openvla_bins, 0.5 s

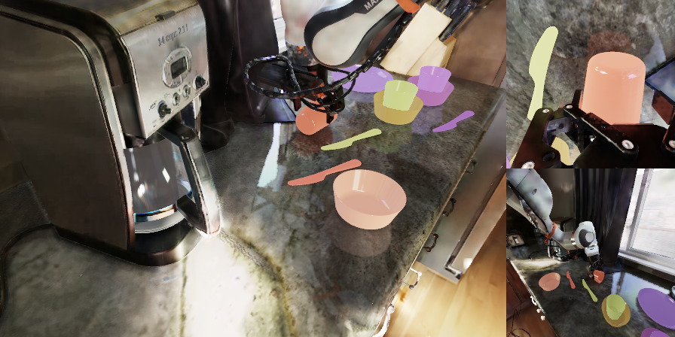R 147 -129 821, 20 62 76, -75 -40 52, 88. Camera 424, 1 -80 -60

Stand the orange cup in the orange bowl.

132 125 132 72 97 167 255
